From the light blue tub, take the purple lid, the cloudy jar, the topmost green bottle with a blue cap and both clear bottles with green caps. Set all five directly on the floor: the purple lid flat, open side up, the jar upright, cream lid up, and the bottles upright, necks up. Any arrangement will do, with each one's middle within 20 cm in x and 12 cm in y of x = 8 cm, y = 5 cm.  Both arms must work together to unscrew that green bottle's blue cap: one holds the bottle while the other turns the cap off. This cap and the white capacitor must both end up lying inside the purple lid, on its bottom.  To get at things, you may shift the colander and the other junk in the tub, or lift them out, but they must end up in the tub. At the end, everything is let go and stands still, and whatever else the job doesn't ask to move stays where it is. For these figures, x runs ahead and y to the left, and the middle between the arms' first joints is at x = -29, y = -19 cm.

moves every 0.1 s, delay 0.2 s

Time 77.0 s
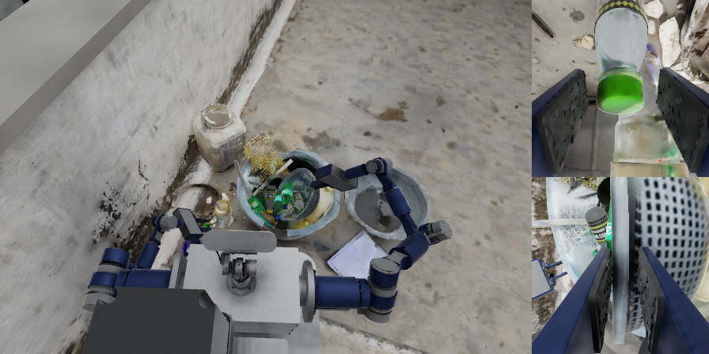C558 R556790421446581522582556493016e634742344 L431854401551581529450501586045e385794308

L497495497
hold
hold
hold
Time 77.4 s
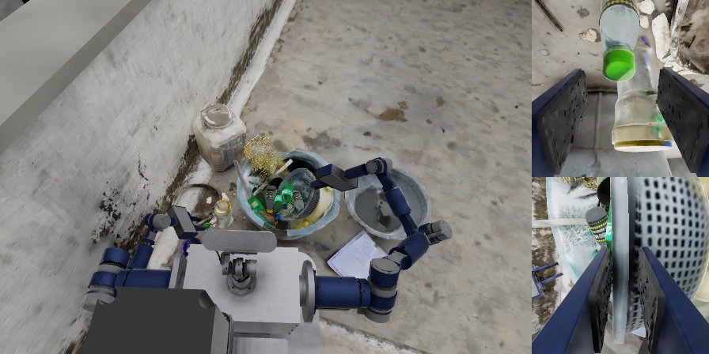C558 R556790421446581522582556493016e634742344 L429850400551581529450500586045e384794308

hold
L513490506503505500500e504500508
L544465520510520501500e512498531
L576433531519536503500e521492557
L590410532526545505500e527483573
L583405523529547508500e529475573
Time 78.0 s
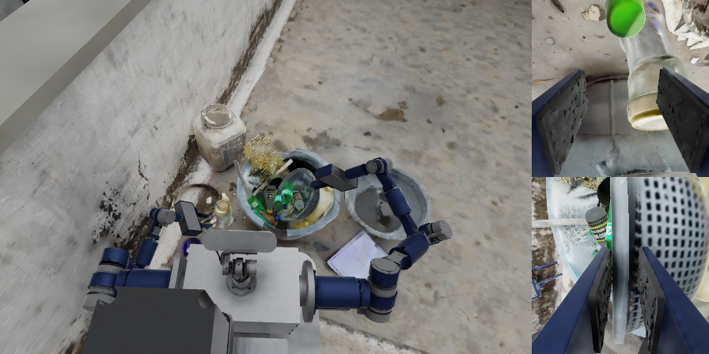C558 R556790421446581522582556493016e634742344 L451832407558578523485482597045e390790322

L564417513527540509500e525471562
L538446505518525507500e516478539
L513479502507510503500e507490516
L502496501
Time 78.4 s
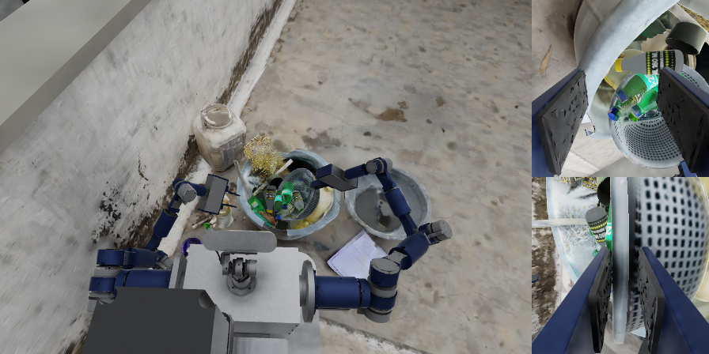C558 R556790421446581522582556493016e634742344 L474804410562577519533454582045e398784341

hold
hold
hold
L506503500501502502500e504499501
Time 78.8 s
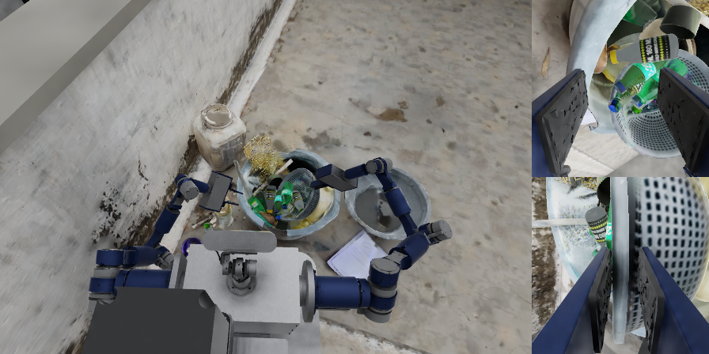C558 R556790421446581522582556493016e634742344 L475804411561577518535453581045e402782344

L521513499505508506500e515498503
L541523497511517512500e528495504
L556526496517524517500e540491505
L564523495523530520500e547487505
L566514495528533522500e548484503
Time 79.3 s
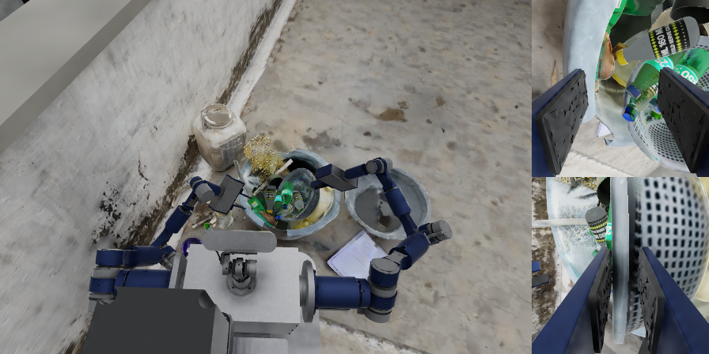C558 R556790421446581522582556493016e634742344 L489813409552584518560450563045e411780345

L565503497530534522500e547481502
L557492501529531520500e542480501
L544486502524524516500e532483500
L527488501515515509500e519489499
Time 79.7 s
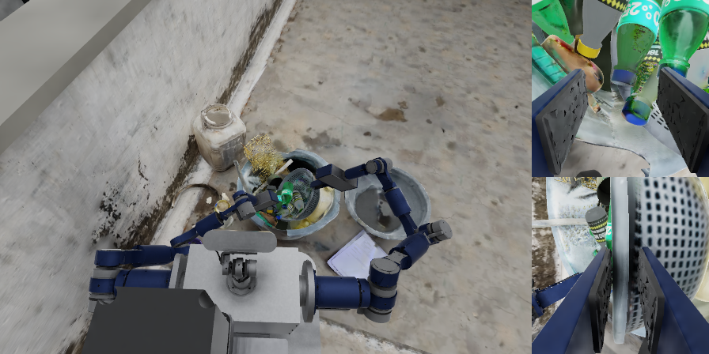C558 R556790421446581522582556493016e634742344 L515816407537587533591460504045e428774345

L511494501506506503500e507496499
hold
hold
hold
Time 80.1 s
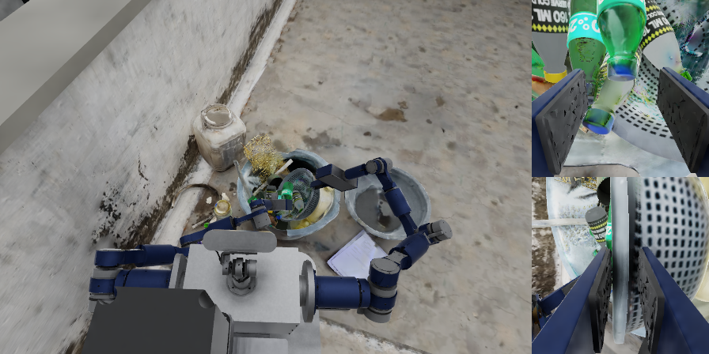C558 R556790421446581522582556493016e634742344 L522813407536584540593467486045e435770345

hold
L503506504
L506512508
L507514509500499500500e514498490
L506513509e517498487
L505509503
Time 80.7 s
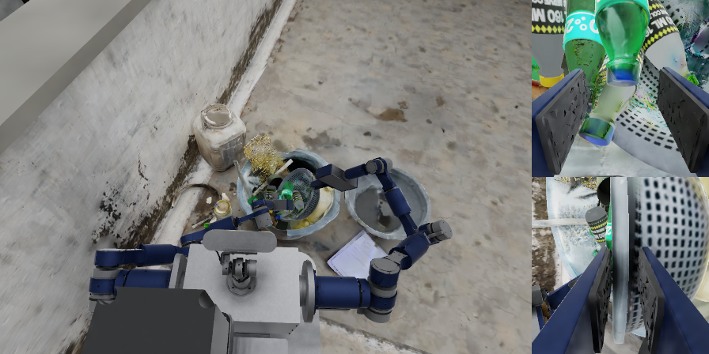C558 R556790421446581522582556493016e634742344 L525817411535584541594468486045e437769344

L504507503
L504507504
L503507504e508497496
L502503503e507498495
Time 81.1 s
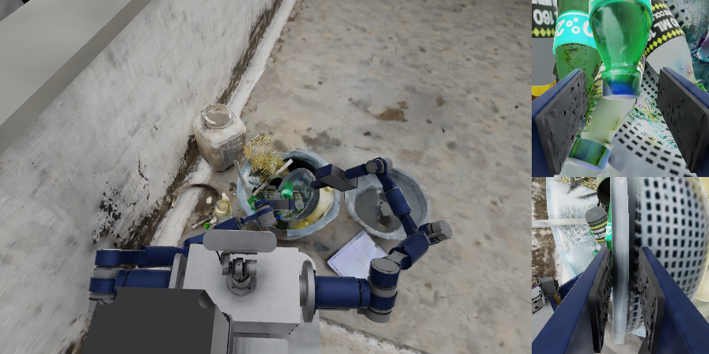C558 R556790421446581522582556493016e634742344 L526821411535584541594468487045e440769342

L502503501
L502505502
L502505502
L502504502
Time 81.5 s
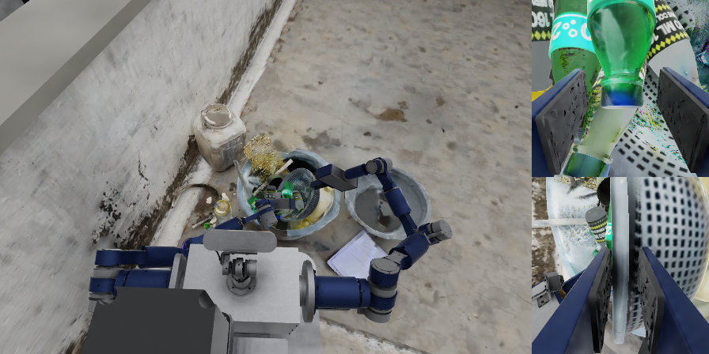C558 R556790421446581522582556493016e634742344 L527823413535584541594468487045e441768341

L502504503
L501503502500500500492
L500500501500500500492
L500499500500500500484
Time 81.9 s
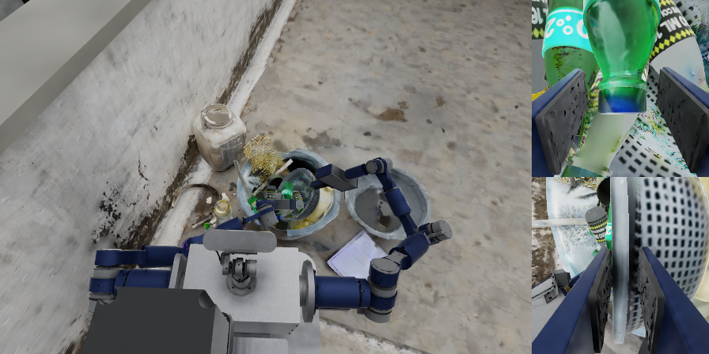C558 R556790421446581522582556493016e634742344 L528824413535584541594468486040e442767341

L500500500500500500484
L500500500500500500484
L500500500500499500484
L500500500500499500484
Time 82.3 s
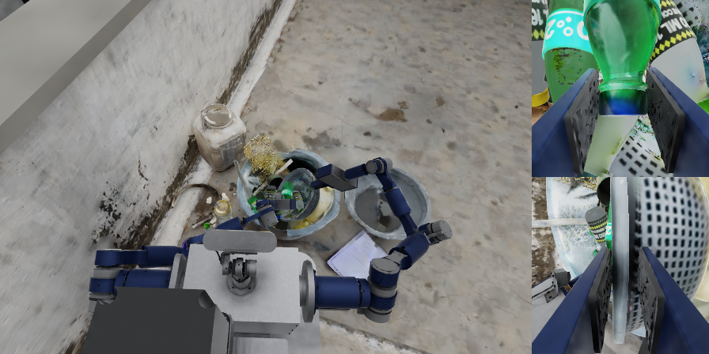C558 R556790421446581522582556493016e634742344 L528824414535584541594468487028e442767341

L500500500500500500492
L500500500500500500492
L500500500500500500492
hold
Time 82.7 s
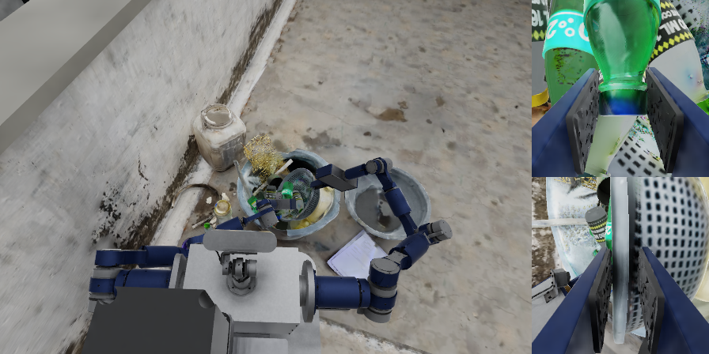C558 R556790421446581522582556493016e634742344 L528824414535584541594467487028e442767341

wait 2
L493492497
L487483495
L485479492
L485479488
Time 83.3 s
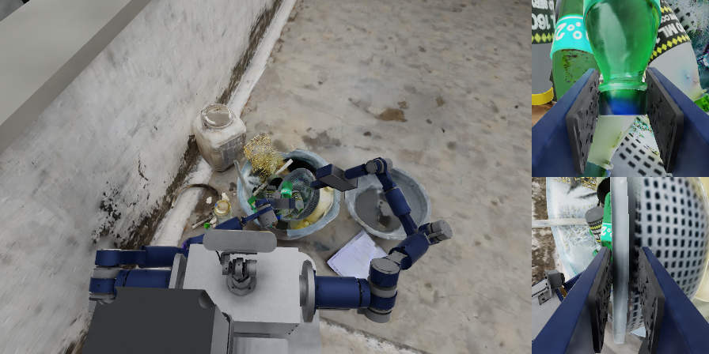C558 R556790421446581522582556493016e634742344 L525820413535584541594467487028e441769340

L486477486e502509485
L485476485e505508483
L492486491
L498498497
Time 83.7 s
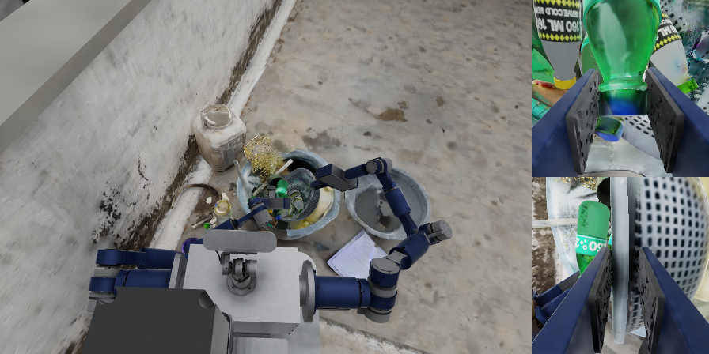C558 R556790421446581522582556493016e634742344 L518810408535584541594467487028e439772337

hold
hold
hold
hold
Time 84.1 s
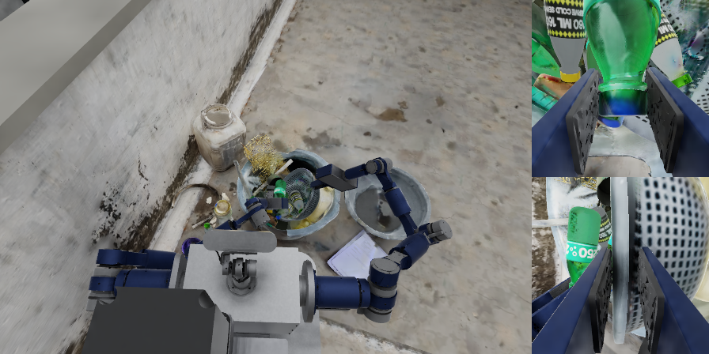C558 R556790421446581522582556493016e634742344 L518809407535584541594468487028e439773336

L499499500500502501490e499499503
L496498500500507503490e495498509
L492497500501513505490e488498516
L488494499502519508490e482496523
L483492498502524510490e478493528
L479489497503528511490e474490531
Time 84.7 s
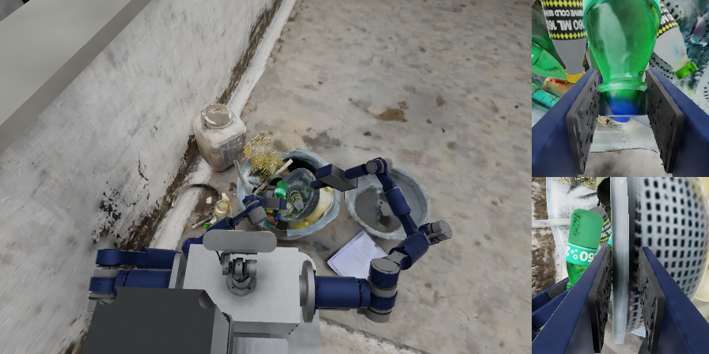C558 R556790421446581522582556493016e634742344 L514808406536587534591477465028e434771343

L475487496503530511490e471487533
L472485494503530511490e471484533
L470484494503529511490e472481531
L471485493502527511490e474480527
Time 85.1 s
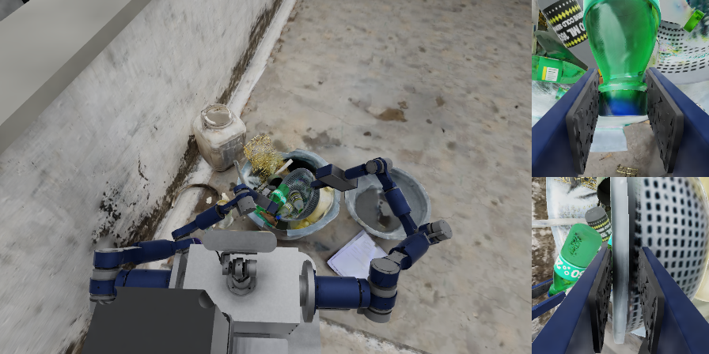C558 R556790421446581522582556493016e634742344 L504802404534591523569492428028e424766355

L473486493501523509490e478481522
L479488495501518506490e483485516
L487493497501511504490e489491510
L495497499501504502490e496496504
